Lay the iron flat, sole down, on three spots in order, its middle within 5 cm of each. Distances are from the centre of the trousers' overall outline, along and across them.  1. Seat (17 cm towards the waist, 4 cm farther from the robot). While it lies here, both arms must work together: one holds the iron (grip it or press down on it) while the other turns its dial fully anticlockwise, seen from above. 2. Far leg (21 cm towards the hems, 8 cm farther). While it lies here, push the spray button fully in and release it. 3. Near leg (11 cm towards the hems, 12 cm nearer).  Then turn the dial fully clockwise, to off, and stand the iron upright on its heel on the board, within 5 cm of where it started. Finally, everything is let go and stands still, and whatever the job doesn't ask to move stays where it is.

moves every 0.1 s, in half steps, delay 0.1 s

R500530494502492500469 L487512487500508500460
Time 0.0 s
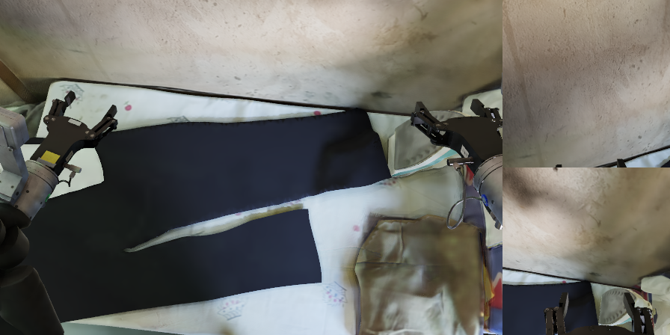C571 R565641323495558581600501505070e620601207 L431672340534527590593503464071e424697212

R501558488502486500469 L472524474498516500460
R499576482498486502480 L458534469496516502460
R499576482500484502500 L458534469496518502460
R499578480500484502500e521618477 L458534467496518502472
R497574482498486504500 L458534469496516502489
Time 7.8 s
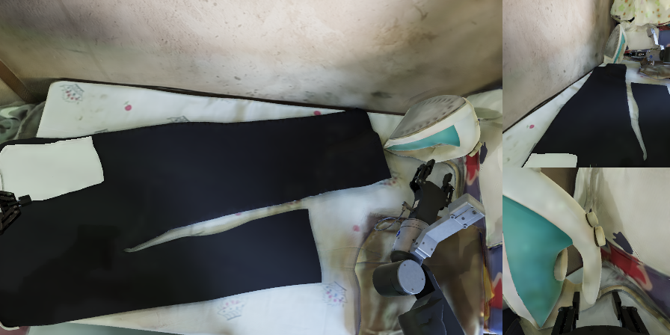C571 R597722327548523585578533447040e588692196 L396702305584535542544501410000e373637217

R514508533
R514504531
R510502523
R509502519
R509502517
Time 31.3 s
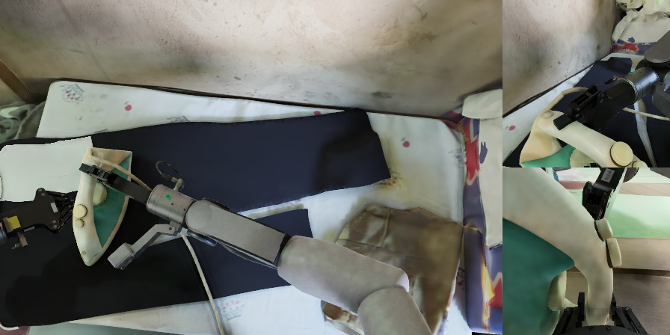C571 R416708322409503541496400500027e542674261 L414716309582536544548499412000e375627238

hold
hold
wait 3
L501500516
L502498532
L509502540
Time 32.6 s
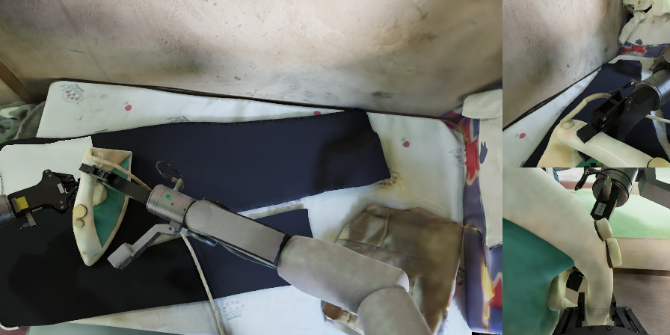C571 R416708322409504541496400501027e542674261 L416717318582534546548501412000e379628248

L489514455
L491512451
L494512462
L494514466
L496514466
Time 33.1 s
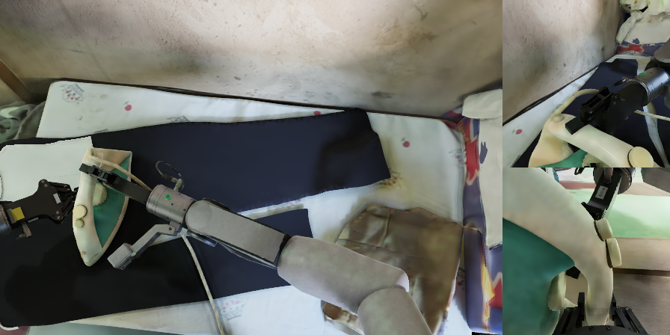C571 R416708322409503541496400500027e542674261 L415717313582534546548501412000e377628244

L496514464
L496512472
L497500482
L499488490
L500488496
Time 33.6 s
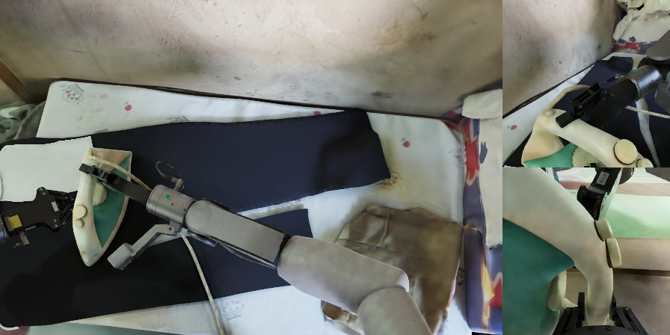C571 R416708322409503541496400500027e542674261 L414717308582537544547499412000e376627240

L502488506
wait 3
R502504502
R502504502
R502504502
R502504502
R502504502 L473488490
R502504502 L447476481
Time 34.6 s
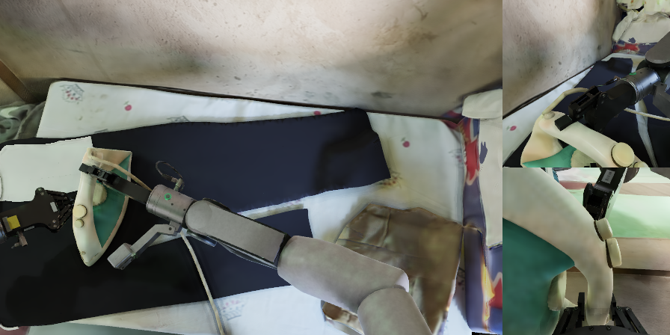C571 R416708322409503541497400500027e542674261 L413715307583536543547498412000e375628234

R502504502 L453480493
R502504502 L458474499510488493500e492544412
R502504502 L453470487509482489500e495552396
R504474502 L453468491513474485500
R506444502 L467474492513476485500
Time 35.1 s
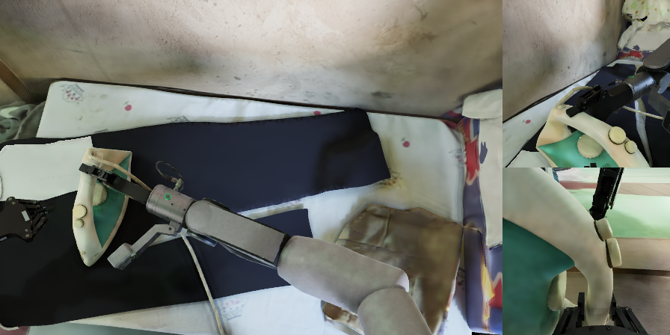C571 R416708321409505541495400501028e544674261 L401709304579529554556500417000e373635217

R504440504 L483486491507486489500
R529440516504506506490 L512490501505494492500
R552438525505514508490 L539484509507500491500
R558442526505514508490 L545486509505502492500
R558450524505514508490 L549490513504508494500
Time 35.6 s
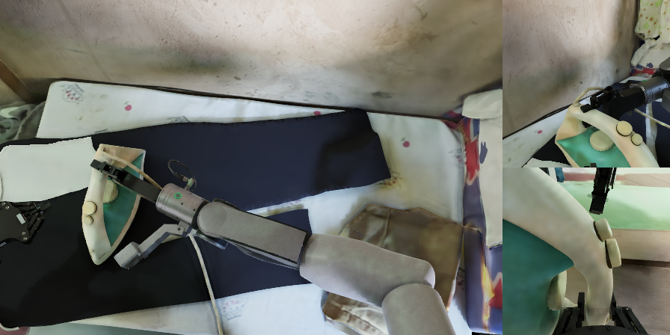C571 R426704323412509547492400503028e555673263 L405706304578519560561499421000e373638212

R562456524505514508490e553506490 L557492516502512496500
R568462526505516508490e555508486 L563490520502514498500
R541466517505510508490 L539494511502508500500
R539464515505510508490 L539494511502508500500
R551460519507514508490 L551496515502510498500
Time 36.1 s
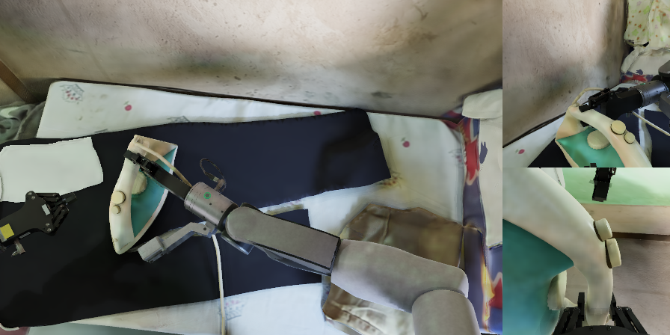C571 R440703327418509556492400504028e567674260 L417705307582517554555499416000e373638217

R568462526507516508490 L561490518502514498500e505528508
R541464519507510508490 L537490514502508498500
R539462519507510508490 L535486518504506496500
R551458521507512508490 L549494515502510498500
R570460527507516508490 L561486520504512496500
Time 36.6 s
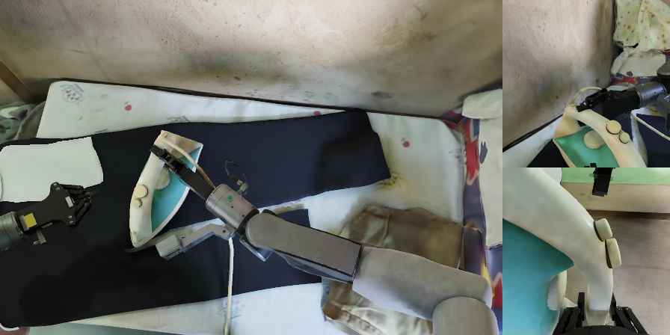C571 R454703330424509565492400505028e575675257 L429705310588516546547498412000e374644218

R543462521507512508490 L537488516504508498500
R539460517507510508490 L537488516504508498500
R551456519507512508490 L549492517502510498500
R572460529508518505490 L559488520502512496500
R546462523508512505490 L537490514502508496500
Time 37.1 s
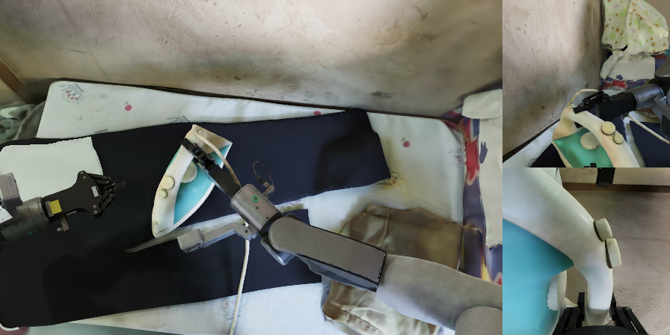C571 R470704334433510574493400506028e584674253 L441703314592514538538499408000e377652220

R539460519509510507490 L537490514504508496500
R551456521509512507490 L547494515502510498500
R572460529509518507490 L559490520502512498500
R545460521508512505490 L537490514502506498500
R541460519508510505490 L537490514502506498500
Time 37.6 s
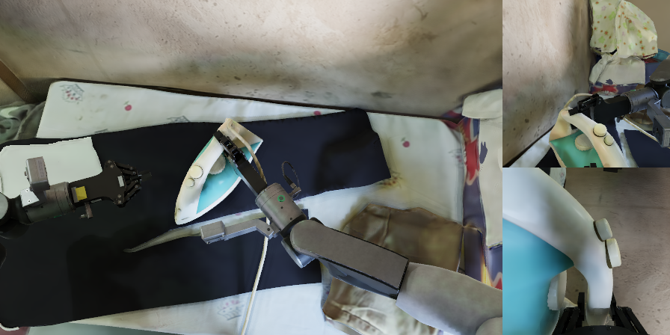C571 R483704338441510580493400507028e590674249 L452701317594511531531499405000e381661224

R552458523509512507490 L547496515500510500500
R572460531510518505490 L559492518502512498500
R546460523510512505490 L535492514502506498500
R541458519508510505490 L531494510500504504500
R554456523508512505490 L539498509499506510500
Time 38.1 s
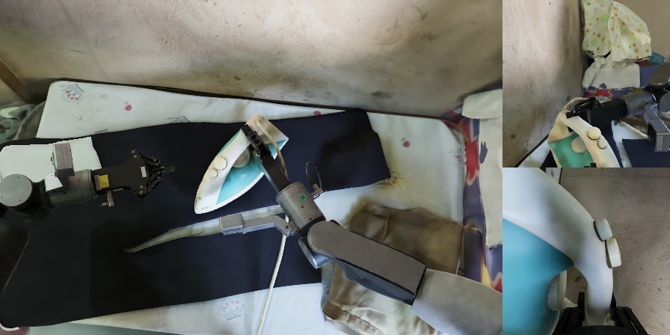C571 R495704340449510585495400508028e595673245 L462701320596513525525499403000e384666229

R572458529510518505490 L551492511499508508500
R546458523510512505490 L531492508
R539470519510510505490 L530496506499502510500
R550478523510512505490 L538502505497500520500
R552482523508512503490 L534494502499502518500
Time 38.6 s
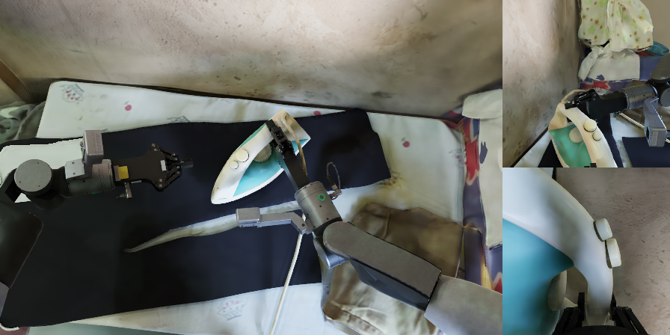C571 R509705344459509591496400508028e599672242 L473701322595524521522499402000e386666233

R527492518508506501490 L532496500497502520500
R503502514510502503490 L538502503494502526500
R499510510508502503490 L546496501494502528500
R500514506 L548494505496502530500
R502512504 L546494501498502526500
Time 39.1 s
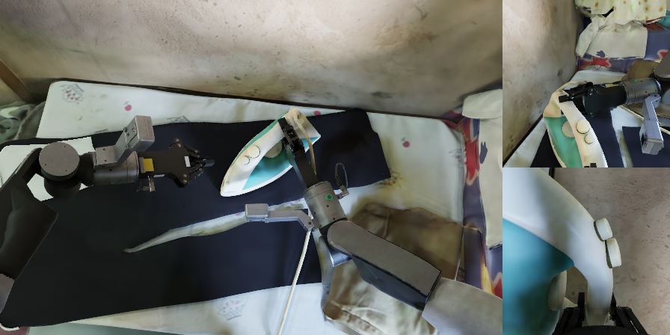C571 R512708346461503592497400503027e598674241 L482703323586548518522499402000e386665238

R502508502 L542490503497502520500
R504506502 L532494502497502518500
R504506502 L520494501501502508500
R502506502 L516494501500500506500
R502506500 L514500501497500510500
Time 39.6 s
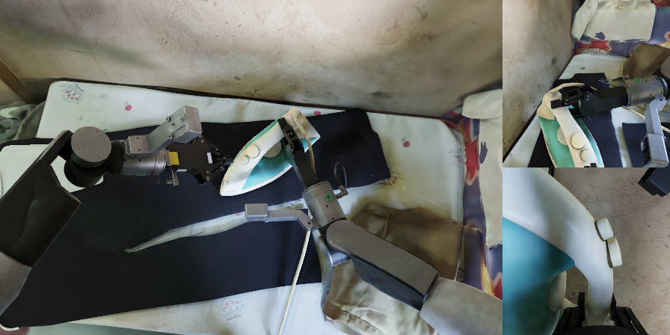C571 R512708346461503592498400502027e597675241 L488703323579559517522500402000e389665245

R504506500 L518498501499502510500
R504506500 L516496501499502508500
R504506500 L516498501499500508500
R504506500 L516498501499500508500
R504506500 L514498499
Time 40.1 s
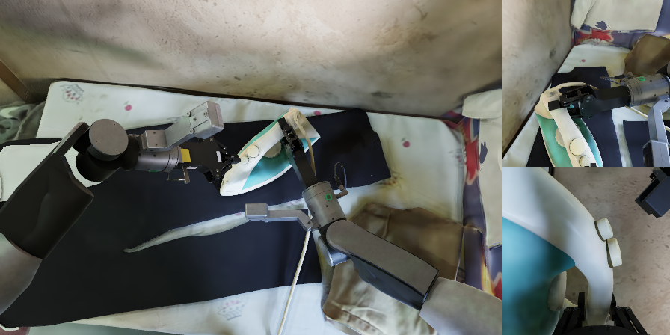C571 R512708346461503592498400502027e597675241 L492703324573567516522499402000e392666249

R504506500 L506498500
R504506500
R504506500
R504506500
R504506500
R504506500
R504506500
R504506500
R504506500 L502512506
R504506500 L503520512498498500500
R504506500 L505520512496496500500
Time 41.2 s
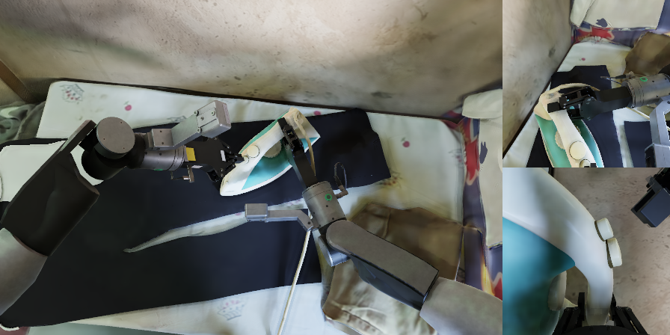C571 R512708346461503592498400502027e597675241 L493705325573567515522499402000e393666251

R504506500 L507514508
R504506500 L506512506
R504506500 L506512504
R504506500 L506512506
R504506500 L506512506
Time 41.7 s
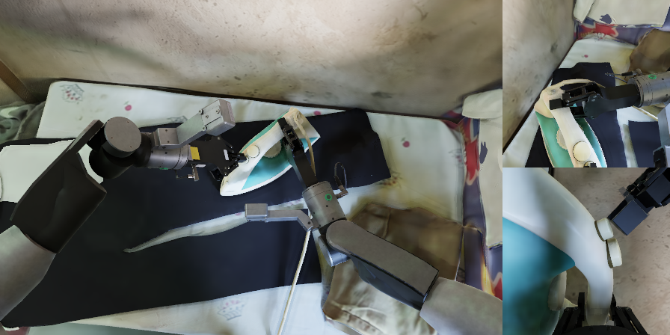C571 R512708346461503592498400502027e597675241 L494708326572567516523498403000e395668252

R504506500 L506512506
R504506500 L504508502
R504506500 L502504502
R502506500 L502502500
R502506500
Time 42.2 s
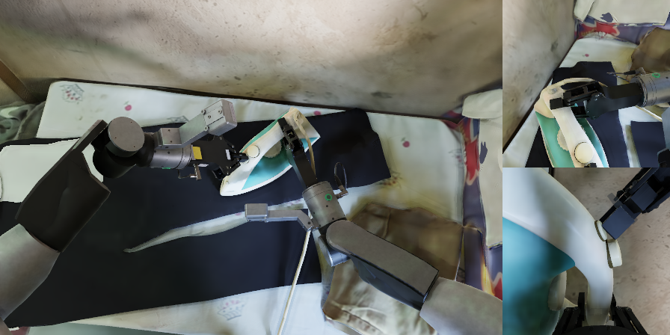C571 R512708346461503592497400502027e597675241 L495709327572567516523498403000e396669252

R502504500
R504506500
R502506500
R502504500
R502504500 L504504500
R502504500 L504506502
R502504500 L504506502
R500504500 L502506500
R500504500 L500506500
R500504498 L500506500
R500504498 L500506500
R500504498 L500506500
R500504498 L500506500
R500504498 L500506500
R498504498 L491488493
R498504498 L485468487
R500504498 L475456482
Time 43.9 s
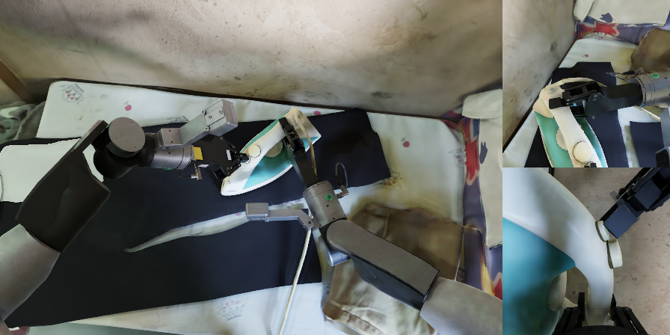C571 R513708346462503592497400502027e597675241 L494707325572567515523498403000e394667251

R500506498 L471454480502500498500
R500506498 L458466469501502492500
R500506498 L447474459503502490500
R500506498 L454488471502500494500
R498476498 L456490471502500494500
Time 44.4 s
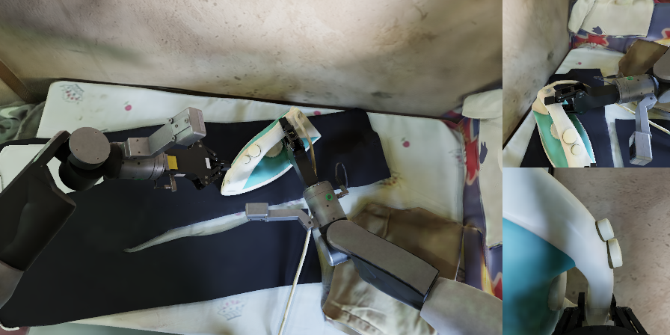C571 R513708346462503592497400502027e598674240 L485699318577562516522498402000e385660242

R498446496498498500490 L451486461503500490500
R498438498 L454492469502500494500
R481440479506486504490 L455498463502500494500
R463436462510474503490 L451492455503502488500
R468442468510476503490 L455502463502502494500e475436462
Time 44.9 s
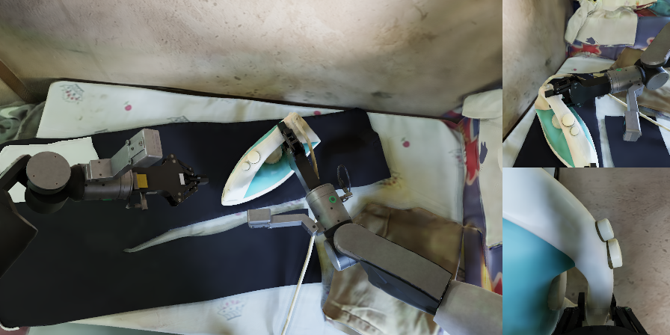C571 R509704339453509588495400508027e603670239 L475695309583552517520499402000e377647232

R472452468510478503490 L457508463500500494500e480418475
R463456458510472503490 L459502451501502488500
R463458462508476505490 L459512457500502494500
R468456466510476505490 L461522450500502494500
R463458458510472505490 L458518447501502488500
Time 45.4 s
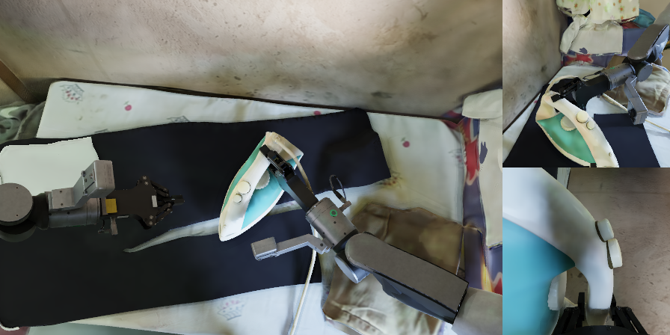C571 R502703328435509575494400507027e607666237 L466694300589542518520500402000e374624229

R466460464508476505490 L461520454499502492500
R466460464509476507490 L465518456499502490500
R461458456511472507490 L467516450503502486500
R468462464508476505490 L469520458501500490500
R468462464508476505490 L488526471499500492500
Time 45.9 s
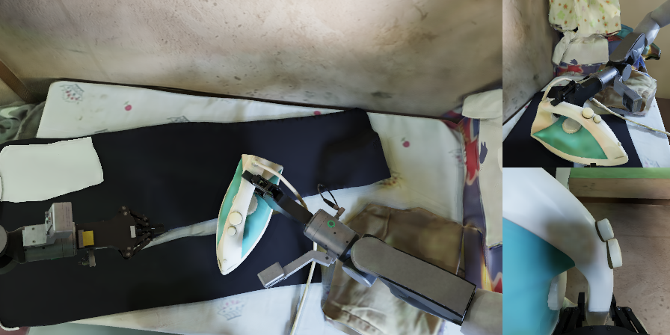C571 R493703314419509557493400506027e609663237 L458699288593532517518500402000e375617231

R459460457509470507490 L505528480501502492500
R464464464507476508490 L509524483501500492500
R466464466506478506490 L514518495
R461462458509472507490 L520520501
R463464462507474508490 L518514505
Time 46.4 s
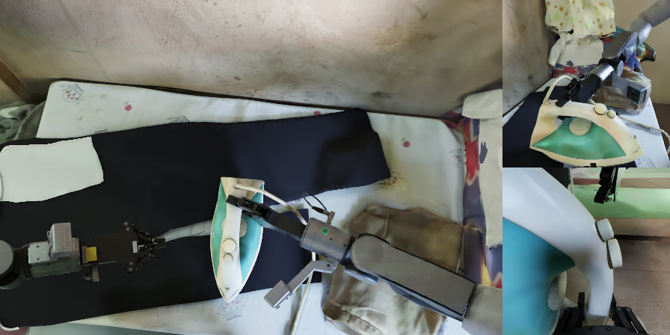C571 R485703301407509536492400503027e608662239 L460705284594528517518500402000e374625229

R477482485507486508490 L518510507
R486496497507494508490 L517510509
R488502499504496506490 L516508507
R486496497504496506490 L512506507
R488486501505496508490 L508504505
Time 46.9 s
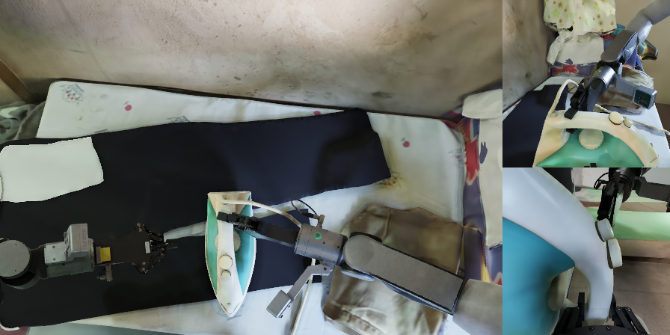C571 R482707297405508529492400501027e606664242 L464708285594528517518499402000e373632226

R492492503502498506490 L509504507
R494494502 L511506507
R494498502 L510504505
R496502502 L510506505
R496506502 L510506505
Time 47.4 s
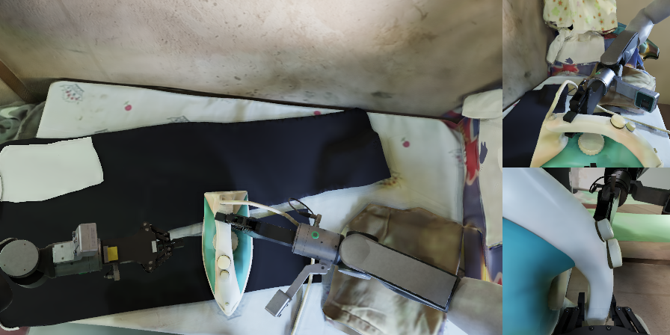C571 R481708298404505528495400501027e605665242 L467710286594528517518499402000e373636225

R498508500 L510504505
R500506500 L506500506
R500506500 L500498504
R500504500 L498498504
R500504500
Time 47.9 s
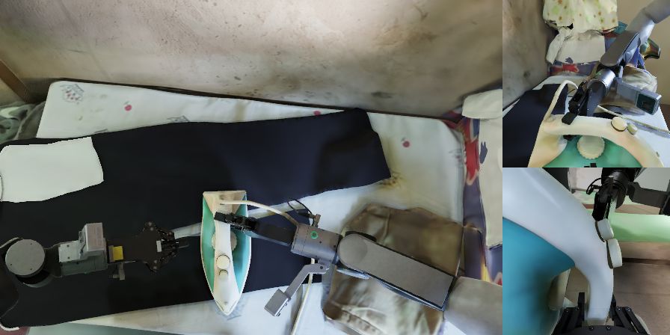C571 R481708298404504528496400500027e604666243 L468711286594528517518500402000e374640224

R500504500
R500504500
R500504500
R500504500
R500504500
R500504500
R500504500 L524508496
R500504500 L544514493498500498500
R500504500 L540504493
R500504500 L532504496
R500504500 L532506496
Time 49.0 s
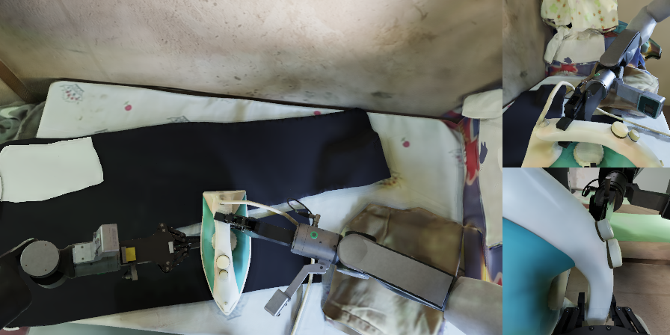C571 R481708298404504528496400500027e604666243 L474713286594528517518499402000e375645223

R500504500 L532504494
R500504500 L520502495
R500504500 L516502497
R500504500 L518502499
R500504500 L516500499
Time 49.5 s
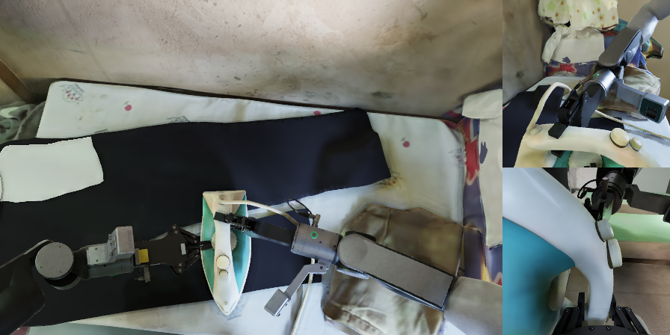C571 R481708298404504528496400500027e604666243 L480715285595528517518499402000e376650222

R500504500 L508504497
R500504500 L504508498
R500504500 L500512498
R500504500 L500514498
R500504500 L500508498
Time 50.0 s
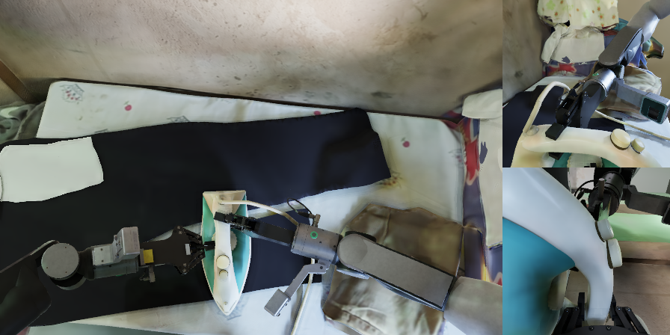C571 R481708298404504528496400500027e604666243 L480717285595527517518499402000e377652222

R500504500
R500504500
R500504500
R500504500
R500504500
R500504500
R500504500
R500504500 L498504506
R500504500 L497508514
R500504500 L496506524
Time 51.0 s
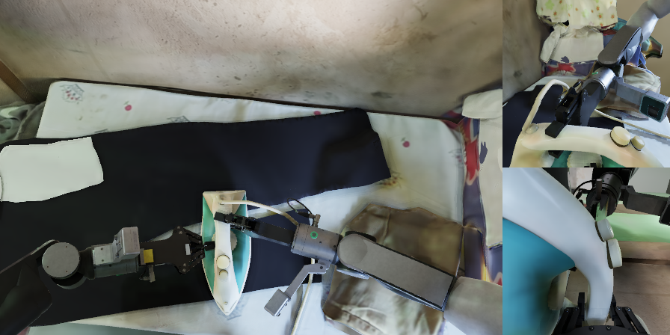C571 R481708298404504528496400500027e604666243 L481717286595527516517499401000e377654222

R500504500 L496506532
L494506534
L494506534
L495496518
L498484502
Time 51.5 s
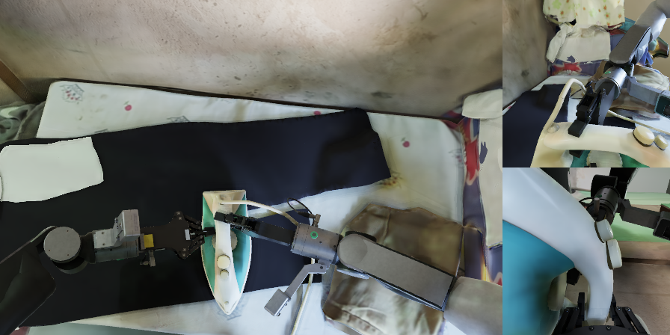C571 R481708298404504528496400500027e604666243 L480717293595527517518499402000e379656223

R500504500 L501484482
R500504500 L500494466
R500504500 L505500454
R500504500 L509504449
R500504500 L506512466
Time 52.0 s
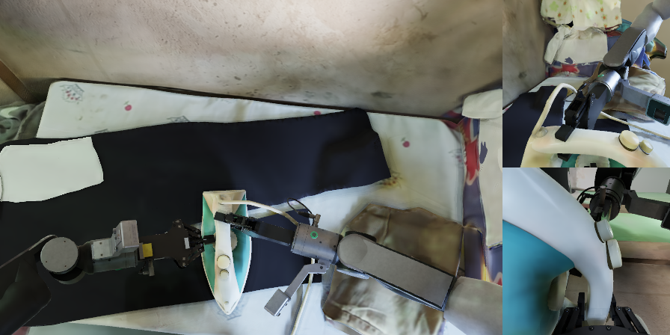C571 R481708298404504528496400500027e604666243 L481715285595527518518500402000e377653222

R500504500 L499520484
R500504500 L495512510
R500504500 L496504524
R500504500 L494502534
R500504500 L494504534
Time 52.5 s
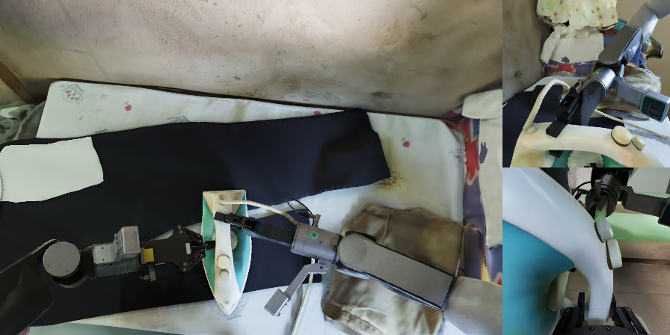C571 R481708298404504528496400500027e604666243 L481717287595527516517499401000e378654222

L494504534
L494504534
L497494518
L500484504
R500504500 L501484482
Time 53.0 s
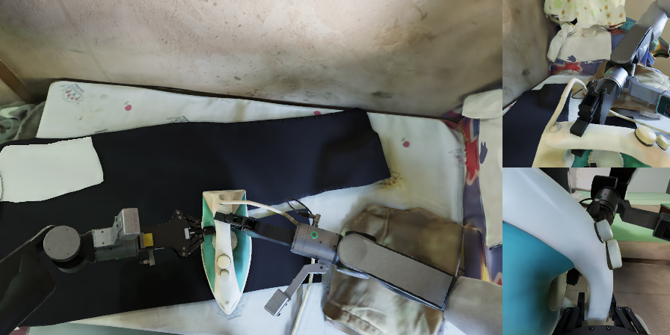C571 R481708298404504528496400500027e604666243 L480716292595527517518499402000e379656223

R500504500 L500492466
R500504500 L505500454
R500504500 L509504449e493484484
R500504500 L506512466e499502486
R500504500 L499518488
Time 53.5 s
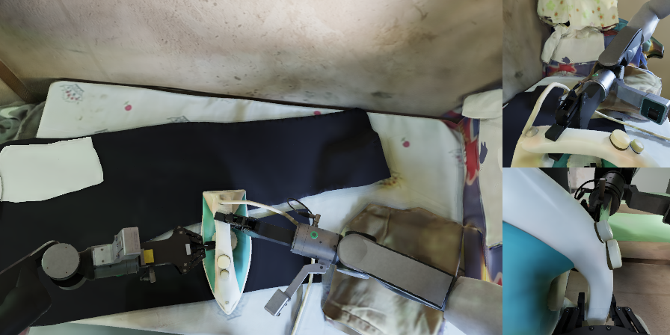C571 R481708298404504528496400500027e604666243 L481716283595528517518499402000e377653221

R500504500 L495512512
R500504500 L494504526
L494502536
R500504498 L496502534
R498504498 L498502524
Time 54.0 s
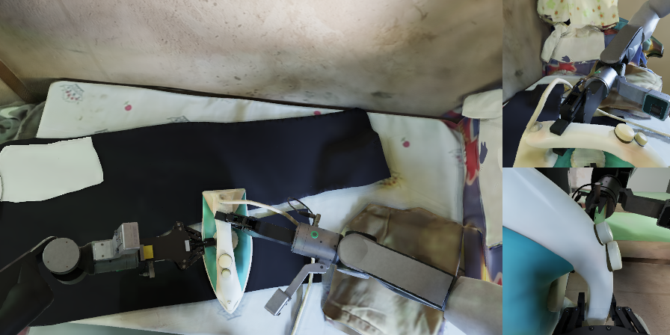C571 R481708298404504528496400500028e604666243 L480718289595527517518499402000e378656221

R498504498 L499498516
R498504496 L499498516
R498504496 L499500518
R498504498 L499500514
R498504498 L500490504
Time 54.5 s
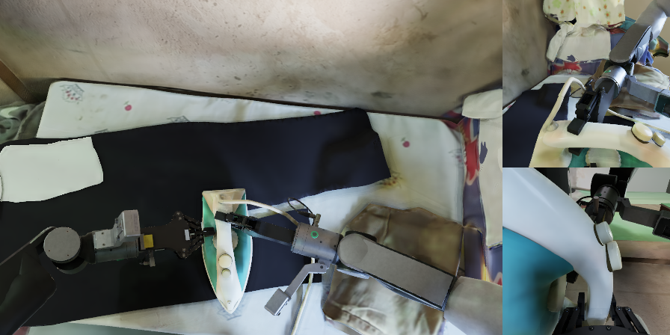C571 R481708298404504528496400500028e604666243 L480718293595527517518499402000e379658222

R498504498 L500482498
R498504498 L500486496
R498504498 L500496498
R498504498
R498504498
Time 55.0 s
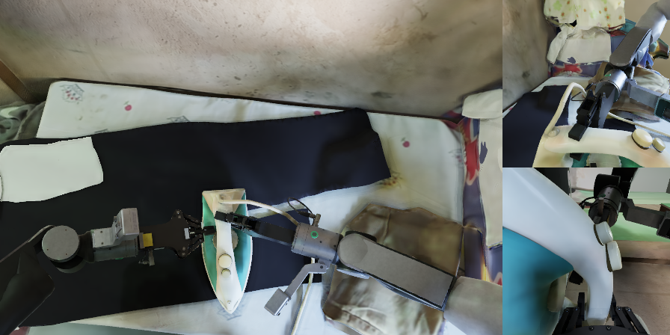C571 R481708298404504528496400500027e604666243 L480715292595527517518499402000e378656222

R498504498
R500504498
R500504498
R498504498
R498504498 L501498486498498500500
R500504498 L504496472498496500500
R500504498 L509500457
R498504498 L513504451
R498504498 L508514467
R500504498 L501522484
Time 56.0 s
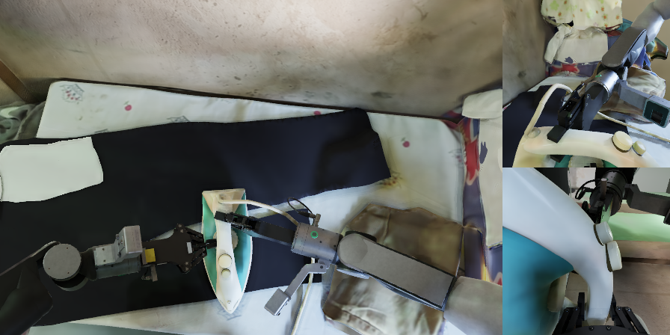C571 R481708298404504528496400500028e604666243 L482716284594528518520498402000e377653221

R500504498 L495514510
R498504498 L494508524
R498504498 L492506533
R500504498 L492506533
R500504498 L494506532
